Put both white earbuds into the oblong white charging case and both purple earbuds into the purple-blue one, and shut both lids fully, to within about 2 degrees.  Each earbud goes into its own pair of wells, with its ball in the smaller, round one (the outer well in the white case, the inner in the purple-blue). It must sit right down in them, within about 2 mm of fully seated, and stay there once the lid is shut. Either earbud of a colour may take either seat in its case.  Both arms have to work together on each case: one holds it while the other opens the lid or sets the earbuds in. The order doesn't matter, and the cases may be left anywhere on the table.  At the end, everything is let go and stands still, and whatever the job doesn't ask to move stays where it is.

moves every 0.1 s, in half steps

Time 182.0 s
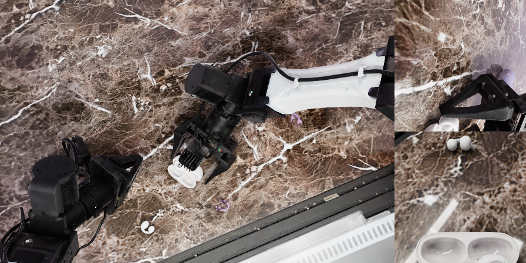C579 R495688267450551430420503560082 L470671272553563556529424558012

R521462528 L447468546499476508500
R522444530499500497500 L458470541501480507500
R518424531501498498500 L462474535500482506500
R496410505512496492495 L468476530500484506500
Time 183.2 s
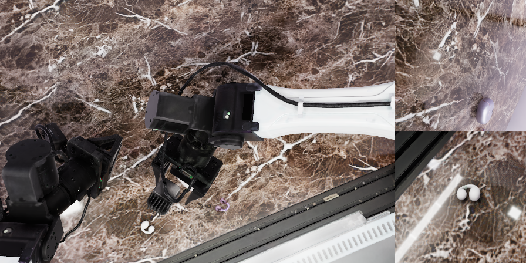C579 R487673254464572441416502555059 L463665279545563563525423559012

R471534480511502489491 L496500505
R467518485508502497491 L498504499
R473504493504502501491 L501506498
R474502494501502503492
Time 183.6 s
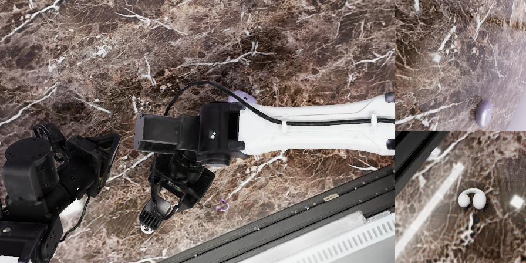C579 R485677251467577445416503554046 L462665280544564563525424560012

R475504497500502500495
R473504493
R474506490
R478506489497500501500
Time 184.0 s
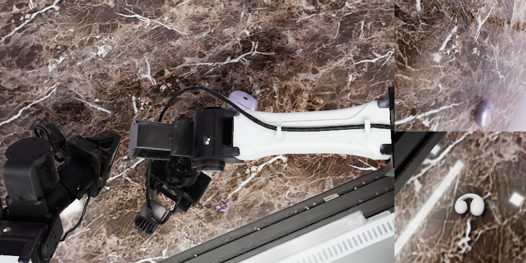C579 R483678249468578447416503554043 L462666280544564563525424560012

R479504494
R475498497496500505500
R478494500495500507500
R480494501495500507500
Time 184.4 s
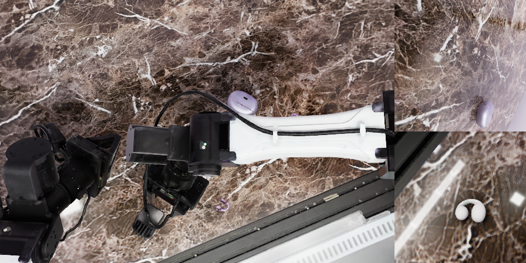C579 R483679248469579447416503554043 L462666280544564563525424561012

R482494501495500507500
R482494501495500507500
R482494501495500507500
R482494501495500507500
R485496500496500505500
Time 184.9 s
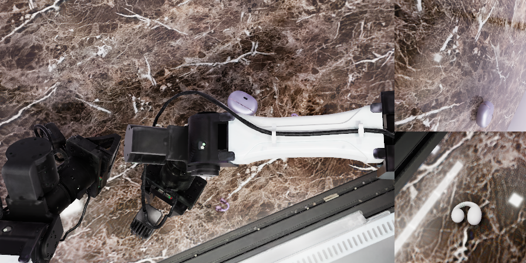C579 R481679248468578447416502554043 L462666280544564563525424561012

R489496500494500504500
R494494500
R497494501
R499496502
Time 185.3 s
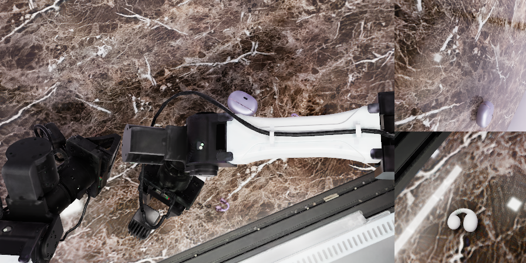C579 R480678247467577445415501553043 L462666280544564563525424561012

hold
hold
hold
hold
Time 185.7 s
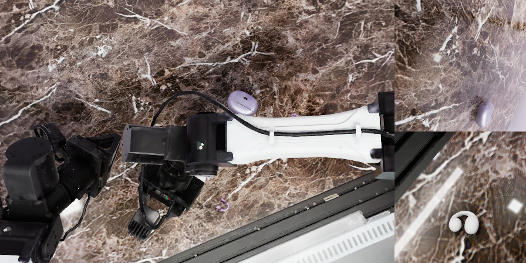C579 R480678247467576445415501553043 L462666280544564563525424560012

R503502503
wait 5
R495508491
R487512484
R477524471
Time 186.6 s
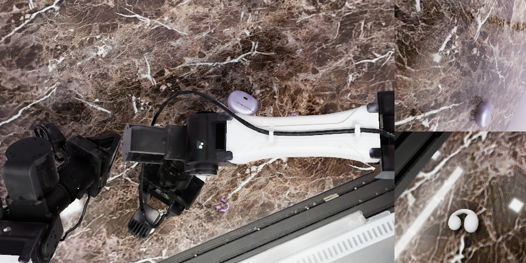C579 R480679247467576445416502554043 L462665280544564563525424560012

R470532468
R470534462502500501500
R478526463
R479516466
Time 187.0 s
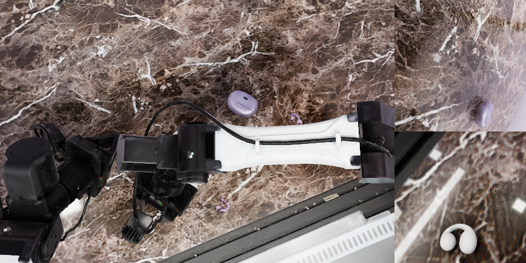C579 R477684244468576444416504554043 L462665280544564563525424560012

R481510473504500506500
R478510478504500506500
R481514477505500504500
R483520478506500502500
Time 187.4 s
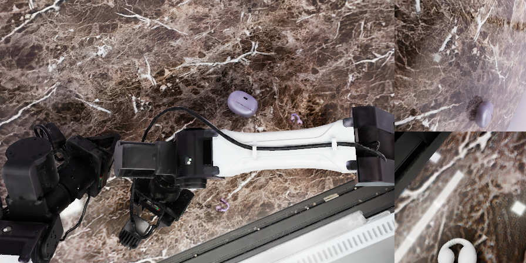C579 R475685242467576444416504554043 L462665280544564563525424560012

R487518480506500502500
R488514480506500502500
R485510483507500505500
R486508486507500505500
